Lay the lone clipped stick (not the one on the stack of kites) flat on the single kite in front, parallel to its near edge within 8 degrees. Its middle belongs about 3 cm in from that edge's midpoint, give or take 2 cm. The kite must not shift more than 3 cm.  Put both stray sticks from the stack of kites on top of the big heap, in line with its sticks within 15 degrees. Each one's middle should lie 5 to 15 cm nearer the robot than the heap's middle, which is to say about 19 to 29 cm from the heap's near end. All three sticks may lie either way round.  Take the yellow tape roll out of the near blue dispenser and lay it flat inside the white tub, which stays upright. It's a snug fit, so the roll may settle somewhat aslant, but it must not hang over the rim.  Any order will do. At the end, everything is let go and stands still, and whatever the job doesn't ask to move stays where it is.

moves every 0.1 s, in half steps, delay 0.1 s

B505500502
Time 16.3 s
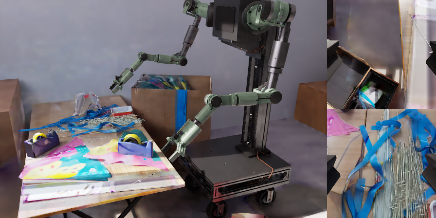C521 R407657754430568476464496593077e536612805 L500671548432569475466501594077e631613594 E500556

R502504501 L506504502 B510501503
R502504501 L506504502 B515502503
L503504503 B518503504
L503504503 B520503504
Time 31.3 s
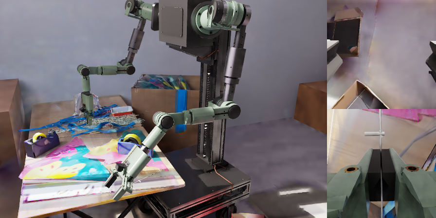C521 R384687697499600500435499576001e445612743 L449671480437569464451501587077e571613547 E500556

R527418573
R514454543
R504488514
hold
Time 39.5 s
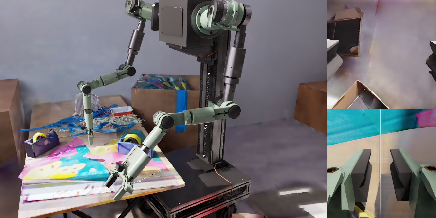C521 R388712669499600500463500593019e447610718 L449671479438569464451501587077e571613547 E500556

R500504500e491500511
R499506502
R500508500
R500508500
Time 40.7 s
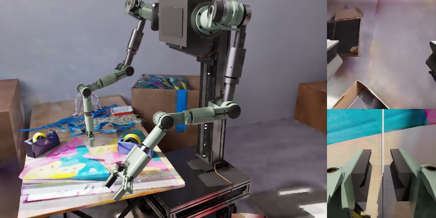C521 R389716669500600500463500593019e444610719 L449671479438569464451501587077e571613547 E500556

R500506500
R500506500
R498506499
R500506500
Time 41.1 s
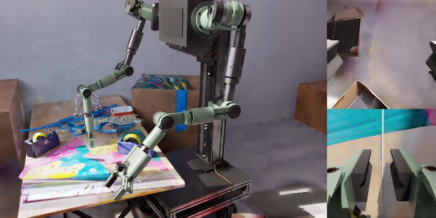C521 R389718669500600500463500593019e443610719 L449671479438569464451501587077e571613547 E500556

R500504500
R500504500
R500506500
R498506499
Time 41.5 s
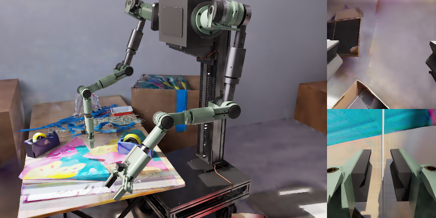C521 R389719669500600500463500593019e443610719 L449671479438569464451501587077e571613547 E500556

R500506500
R500506500
R500504500
R500504500
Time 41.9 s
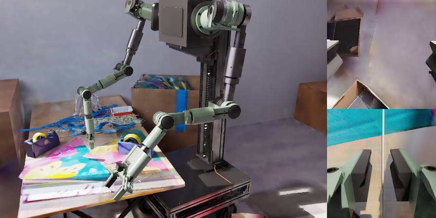C521 R389720669500600500463500593019e443610718 L449671479438569464451501587077e571613547 E500556

R500504500
R498504499
R498504499e493500508
R500504500e492500509
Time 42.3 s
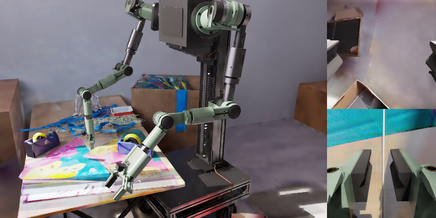C521 R389721669500600499463500593019e442610719 L449671479438569464451501587077e571613547 E500556

R500504500
R500500500
R500500500
hold
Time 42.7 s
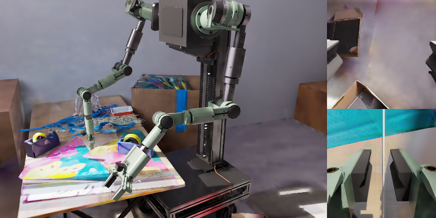C521 R389721669500600499464501593019e441610719 L448671480437569465451501587077e570613547 E500556

R500498500
R500496500
hold
R502498501500500500481
R500498500500500500481
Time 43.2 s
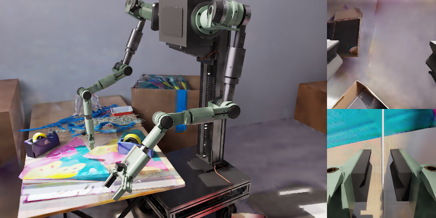C521 R389721669500600499464501593011e441610720 L448671480437569465451501587077e570613547 E500556

R502500501500500500490
hold
hold
hold
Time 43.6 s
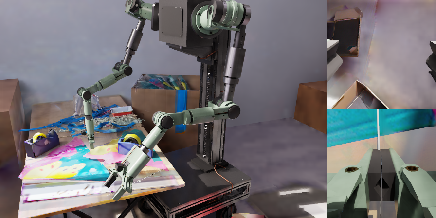C521 R389721669500600499464501593001e442610721 L448671480437569465451501587077e570613547 E500556

R494496510500494500500
R491492520499488502500
R489492524498490503500
R491492525498490503500
R489490524499488502500
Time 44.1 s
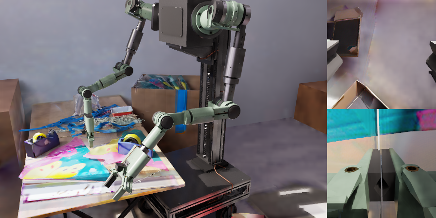C521 R386719673498600498456501590001e442611724 L448671480437569465451501587077e570613547 E500556

R489488524499486502500
R489490519499490502500
R496454511
R501416503
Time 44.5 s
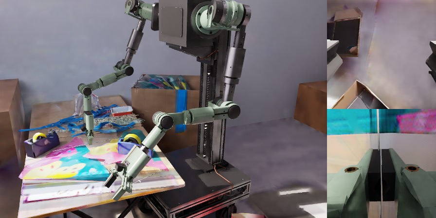C521 R385714677497600498450501586001e443612729 L448671480437569465451501587077e570613547 E500556

R504404516
R507406532
R511416553
R513422565
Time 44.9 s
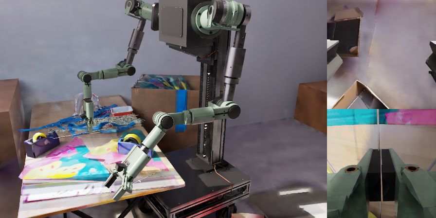C521 R386694682497600497449501586001e446612735 L449671480437569464451501587077e570613547 E500556

R508456542
R502488513
hold
hold
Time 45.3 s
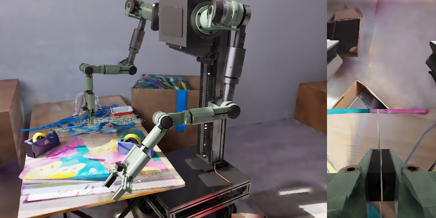C521 R386689689497600498450500587001e449613743 L448671480437569465451501587077e570613547 E500556

hold
R507508525e512500519
R521530588499506497500e538500563
R538546663499512495500e565494611
R545544718501516494500e583482641
R543526736504516498500e587466645
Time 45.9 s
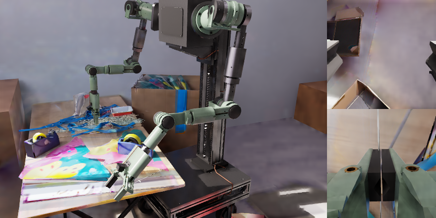C521 R393696716500600497455503589001e458611758 L449671479438569464451501587077e571613547 E500556

R536506708505512503500e577458626
R522496638505508503500e550468580
R510498559e520486530
R503498511
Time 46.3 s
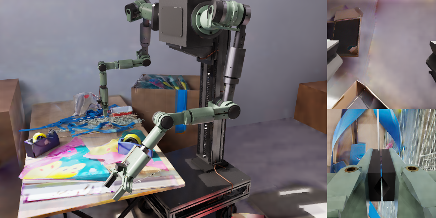C521 R398696748498600500461499592001e469606777 L448671480437569465452501588077e570613547 E500556

hold
hold
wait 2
R506522534498502499500e507492516
R519564615499506497500e522476545
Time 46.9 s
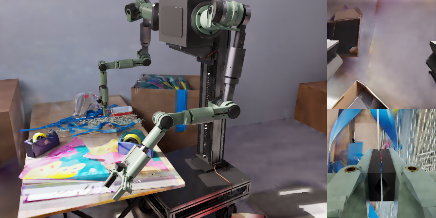C521 R398698748498600498461501592001e471604780 L448671480437569464451501587077e570613547 E500556

R537588688502512497500e536462565
R535566671503512499500e531464555
R519526583502508501500e515482525
R503504515
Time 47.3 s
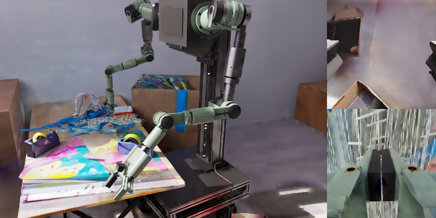C521 R404711779499600500467499594001e475599788 L448671480437569465451501587077e571613547 E500556

hold
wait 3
R500506500
R498512499
R498516499
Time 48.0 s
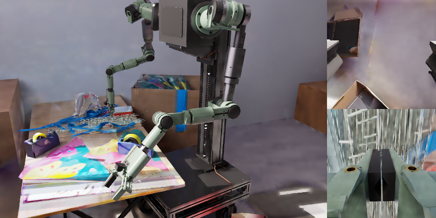C521 R403712778498600500468499595001e476599788 L448671480437569465452501587077e570613547 E500556

R499516497501498498500
R501514498
R498512499
R500508500
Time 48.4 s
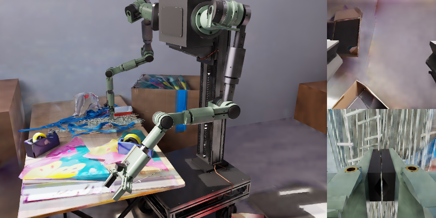C521 R403715778499600500467499594001e474600787 L448671480437569465452501587077e570613547 E500556

R500506500
R500504500500500500520
R500502500500500500520
R502500501500500500517
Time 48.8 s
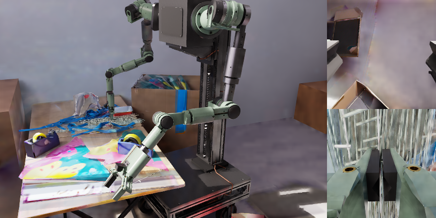C521 R403716778499600500467499594016e474600787 L448671480437569465452501587077e570613547 E500556

hold
hold
hold
hold
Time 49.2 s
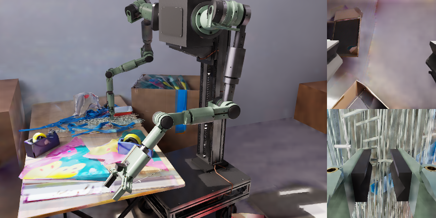C521 R403716778499600500467499594019e474600787 L448671480437569465452501587077e570613547 E500556

R500494500
R500488500
R500482500
R500478500
R501440498500500500525
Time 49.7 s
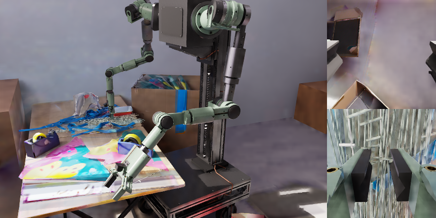C521 R403713777499600500467500594019e475599788 L448671480437569465451501587077e570613547 E500556

R502402497500500500525
R514398476500498500519
R525408452
R519450467
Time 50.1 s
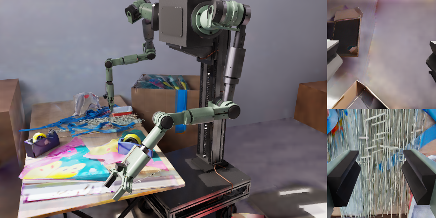C521 R405693772499600500466500594043e478596792 L448671480437569465451501587077e570613547 E500556

R507488492
hold
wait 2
R504500493e502502497
R519504472503502499500e507506488
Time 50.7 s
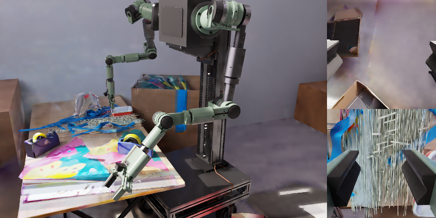C521 R406691770499600500466500594043e480596791 L448671480437569465451501587077e570613547 E500556

R538510441505502496500e508512477
R553510415506500494500e512518468
R561504394506500497500e515522458
R566496377507502500500e520524449
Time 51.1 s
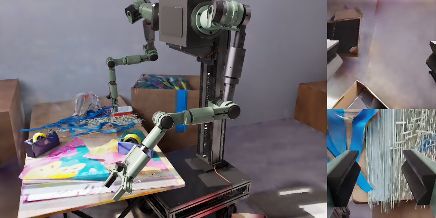C521 R417693754502600505468496595043e483599785 L448671480437569465451501587077e570613547 E500556

R566484365507504504500e518526444
R561470358506504510500e519524442
R558458356501506514500e519522442
R549444358496508519500e521518443
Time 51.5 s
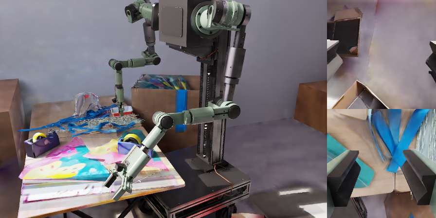C521 R431687725496600509474491596043e487604774 L448671480437569465451501587077e570613547 E500556

R543434368493510521500e517516445
R539430380491512520500e516514449
R534432397489512519500e513512454
R526438415487510515500e509508464
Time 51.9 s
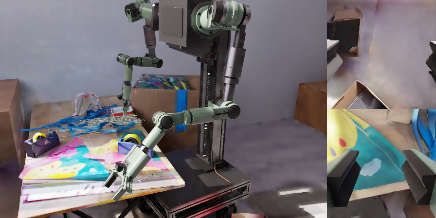C521 R439673700482598503484494599043e490607764 L448671480437569465451501587077e570613547 E500556

R519450439489508512500e506506473
R511468465493506508500e504504481
R505488487e501502491
hold
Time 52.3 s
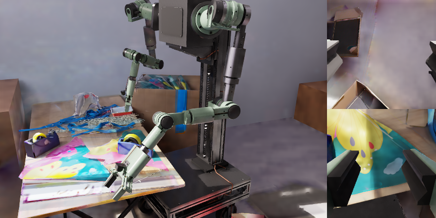C521 R442667692476597499489498599043e491608760 L448671480437569465451501587077e570613547 E500556

hold
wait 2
R504506489e497504489
R518522460499506497500e493508468
R536542426500510496500e492514442
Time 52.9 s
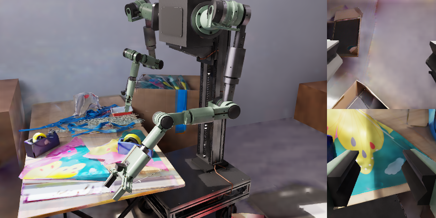C521 R443669689477597499492499600043e491609756 L448671480437569465451501587077e570613547 E500556

R548552396500510500500e490516421
R554554381500510504500e487512410
R556548375499506509500e486508404
R548536380499504513500e488504405
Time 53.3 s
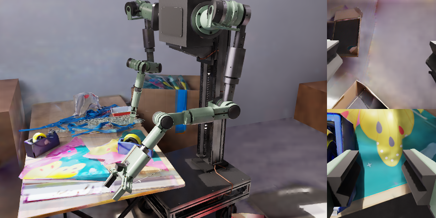C521 R455680666475597502500498600043e488611740 L448671480437569465451501587077e570613547 E500556

R538524397498502515500e491498416
R524512422497500517500e493496436
R514506452497498512500e496496463
R505500480e497498485
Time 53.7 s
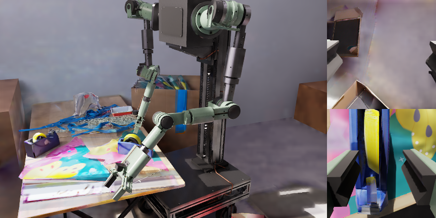C521 R461684649465594500501500600043e487612727 L448671480437569465451501587077e570613547 E500556

R500498496
hold
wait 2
R495506501
R488512500501502498500
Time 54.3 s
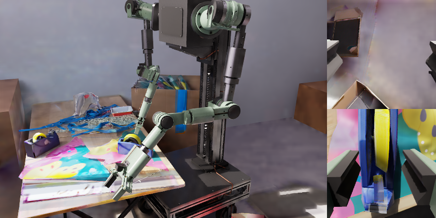C521 R460684649465594500501500600043e485612725 L448671480437569465451501587077e570613547 E500556

R486514501e457508494
R484514500e449510496
R481514501
R484514500500502500500
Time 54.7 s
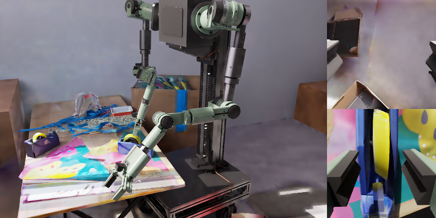C521 R457687649465594501502500600043e479613725 L448671480437569465451501587077e570613547 E500556

R488518500
R490522501e460506498
R490524501e453506498
R487524499
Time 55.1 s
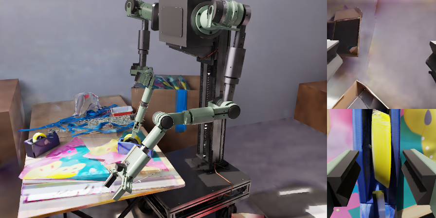C521 R455692649466594501503500600043e475614725 L448671480437569465451501587077e570613547 E500556

R491520499
R493516500
R496510500e471502497
R498506499e468502495
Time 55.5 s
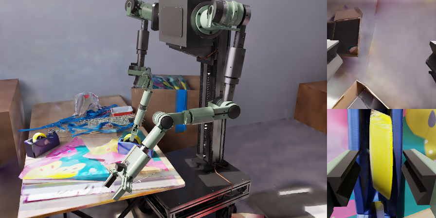C521 R454695649466594501503500600043e471614725 L448671480437569465451501587077e570613547 E500556

R496502500500498500460
R499502502500500500460
R500500500500500500468
R500500500500500500486e480500495
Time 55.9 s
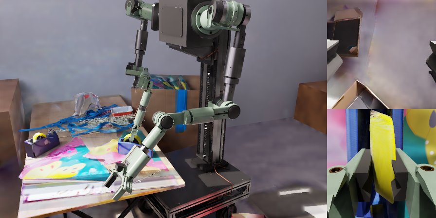C521 R453696649466594501503500600010e467614724 L448671480437569465451501587077e570613547 E500556

R500500500500500500490e475500495
R499498497500498500492
R498492499500500500493
R500488500500500500489
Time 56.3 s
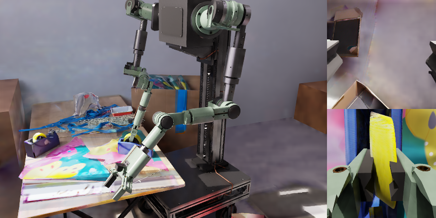C521 R453696649465594501503500600017e464614724 L448671480437569465451501587077e570613547 E500556

R500476500500500500484
R502466501500500500483e476498493
R500434500500500500483e472498489
R498408499500498500483
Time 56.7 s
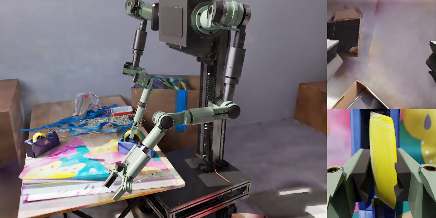C521 R454687649466594501503500600019e462614722 L448671480437569465451501587077e570613547 E500556

R498400499
R501402498
R497406512
R494408527e471494483
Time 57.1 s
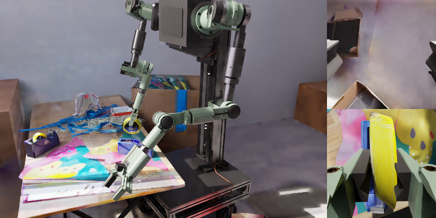C521 R454667650466594501502500600019e459613719 L448671480437569465451501587077e570613547 E500556

R490418545e464496495
R486424557
R491458536
R497490510
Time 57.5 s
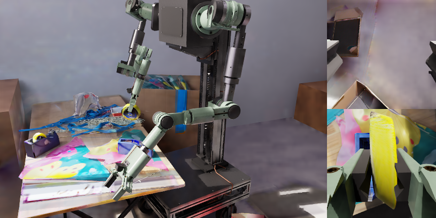C521 R452652659466594501502500600019e454613718 L448671480437569465451501587077e570613547 E500556

hold
hold
R499502502e503500502
R495510504502500497490e511502513
R490520510504502493490e523506525
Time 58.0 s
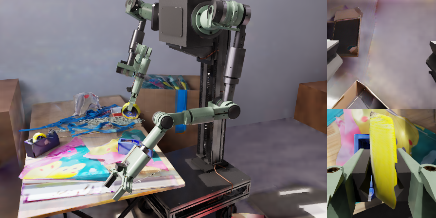C521 R451653659466594501502500600019e456613721 L448671480437569465451501587077e570613547 E500556

R483532518503502490490e533508540
R476542530505502491490e542508552
R466554547508502491490e550506561
R457564567510502490490e560504569
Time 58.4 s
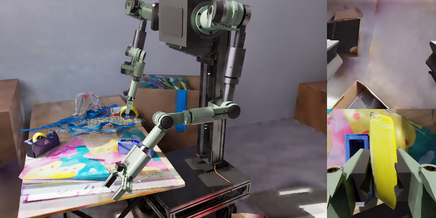C521 R446661665473596504502496600019e463614730 L448671480437569465451501587077e570613547 E500556

R445572595514502492490e565498576
R440578625519502495490e567494580
R437580658523500497490e570486582
R441578687527498497490e572480583
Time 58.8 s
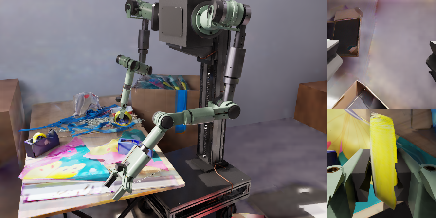C521 R432677688476596516500483599019e477613745 L448671480437569464451501587077e570613547 E500556

R446570718534498497490e570474582
R456558740537494496490e568468578
R467540753539492497490e565462579
R479520760540492495490e561458574
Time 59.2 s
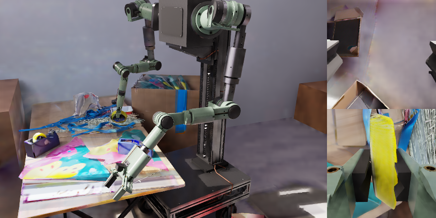C521 R422689736477589539494459591018e490607761 L449671479437569464451501587077e571613547 E500556

R490502753539490492490e554458566
R500484736538490490490e548458557
R507474707536490490490e539462548
R509470669529492494490e533466540
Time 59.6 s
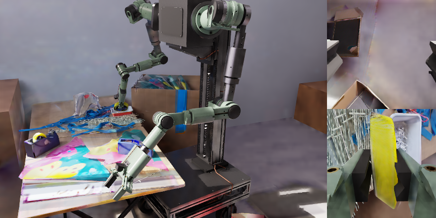C521 R420687785478577560484436575019e500600773 L448671480437569464451501587077e570613547 E500556

R510472623520494493490e525474528
R506482573512496495490e514484515
R503492527e505494507
R501498505
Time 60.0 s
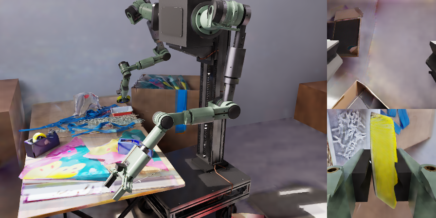C521 R422684802478571567480430568019e504596778 L448671480437569465451501587077e570613547 E500556

hold
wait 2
R499508506
R497518510
R494522510
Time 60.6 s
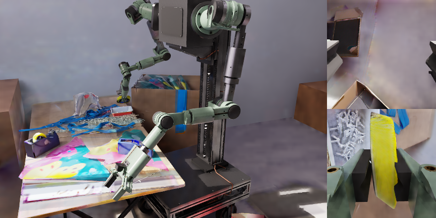C521 R422686803479571567480429568019e503596778 L448671480437569465451501587077e570613547 E500556

R494522510
R495522509
R495522509
R495522509
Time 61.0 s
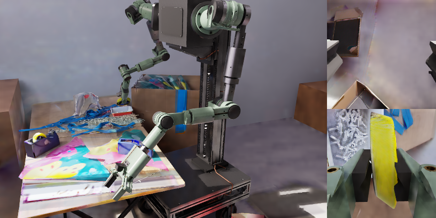C521 R421691805479571567480429568019e502597778 L448671480437569465451501587077e570613547 E500556

R494520510
R496520511
R497520510
R497512505
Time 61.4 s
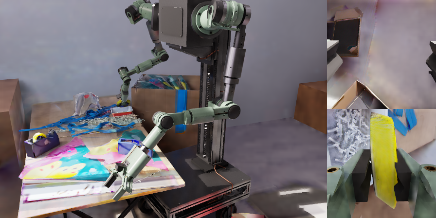C521 R420695807479571567480429568019e500598778 L448671480437569465451501587077e570613547 E500556

R497512505
R496516507500502500490
R498514508
R497510505
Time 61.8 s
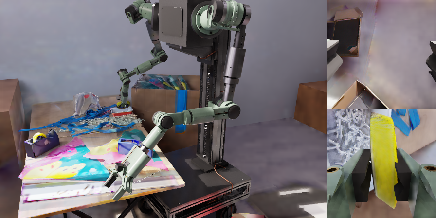C521 R420698808479571567480429568019e498598778 L448671480437569465451501587077e570613547 E500556

R497512505
R497512505
R497508505
R498508503
